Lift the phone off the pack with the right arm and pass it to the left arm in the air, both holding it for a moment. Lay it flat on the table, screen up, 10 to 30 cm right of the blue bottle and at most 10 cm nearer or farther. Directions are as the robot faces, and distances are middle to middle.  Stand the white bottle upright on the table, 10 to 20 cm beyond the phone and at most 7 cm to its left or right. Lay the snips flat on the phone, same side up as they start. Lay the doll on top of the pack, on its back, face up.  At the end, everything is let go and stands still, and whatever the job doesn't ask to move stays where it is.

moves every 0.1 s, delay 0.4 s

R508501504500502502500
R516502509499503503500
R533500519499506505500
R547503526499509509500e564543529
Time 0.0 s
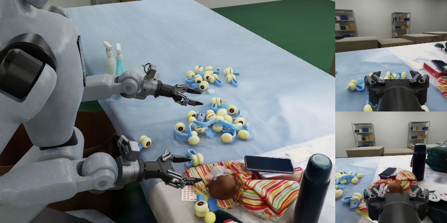C533 R527678446590529532533502406090e376655391 L541676550597526502503499400090e378669547

R555499534500510509500e579543538
R557500535499509509500
R556503536499509510500
R557506533498509510500e616499493
R558512532496509510500e603492516
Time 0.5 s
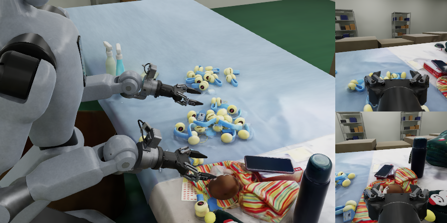C533 R539680452590539522523503403090e390666399 L541676550597526502503499400090e378669547

R557513532496509509500
R547517528497508509500
R540519523498508508500e550484537
R527516513499506506500e537484518
R517510508498503504500
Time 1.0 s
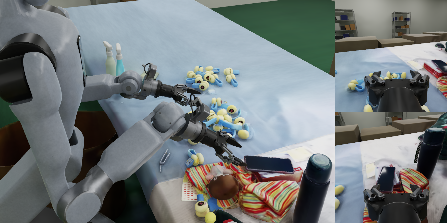C533 R568683468583555505503504400090e441673408 L541676550597526502503499400090e378669547

R508505503
R502502503e505497498
Re502499495
hold
hold
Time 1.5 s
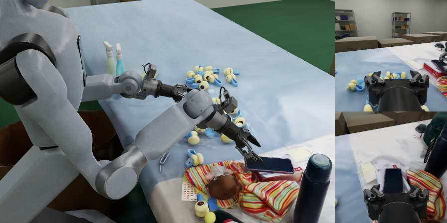C533 R586690478576565493491500400090e463667424 L541676550597526502503499400090e378669547

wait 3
R502504499
R504508499
R507514498e512493485
R509517499e515490482
R508516496
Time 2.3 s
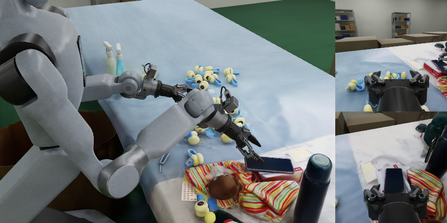C533 R586691478575565493491500400090e464666424 L541676550597526502503499400090e378669547

R505515500
R503512500e510492488
R503509499e513490485
R503503497499500499464
R500501500500500500464
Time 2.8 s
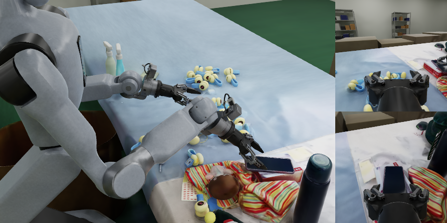C533 R589698478575565493491500400090e469663419 L541676550597526502503499400090e378669547

R499500501500500500474e507494492
R500500500500500500480e507494492
R500500500500499500480
R500500500500500500480
R498494501 L500500499501503502500
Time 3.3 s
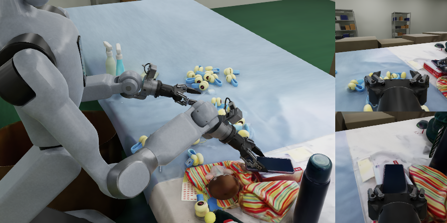C533 R590701478575565493490500400075e472661416 L541676550597526502503499400090e379669547

R497487501 L499499499503506503500
R492475507501494499490e509489481 L499494500506513506500e506487547
R488467512501490499490e512485471 L497494498508518509500e512479564
R483468518500482498490 L498490501511520509500
R477476530501475499490 L498493498511521510500
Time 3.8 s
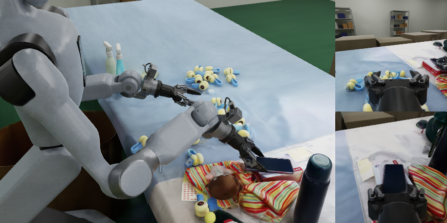C533 R590701477575566492490500400075e473659414 L541677550596528500501499400090e379669548

R472483530500472499490 L499493501511521510500
R471484533500471499490e514466456 L498495500510521511500e533452564
R471485532500471499490e519458459 L498495500510521511500e536446560
R473484530500470498490 L498496501511522511500
R471488530500470499490 L498497501511521511500
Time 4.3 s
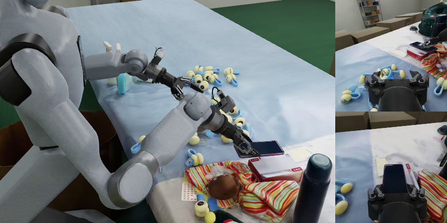C533 R580689487573566516521500402075e476653399 L539675547584547473464512408090e387656579

R471490529500471500490 L499497502511520511500
R472491529500471500490e522457489 L499496501510521511500e547465517
R473493528499471499490e525454495 L500495502510521511500e549470510
R475494525499471498490 L501495503511520511500
R473496527500472500490 L501494499510521510500
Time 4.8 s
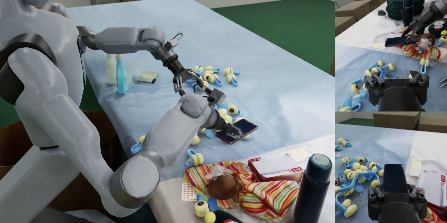C533 R565684503557565550566501425075e482638384 L536673545560566455430515430090e404635602

R473497528499472500490 L501494498508518509500
R473496529500471499490e525473528 L502495500507515508500
R478497525500475500490e522476530 L501497500505510506500e526476498
R483500520499478500490 L502498500503506503500e516476502
R489499514500485500490 L501501504502503501500
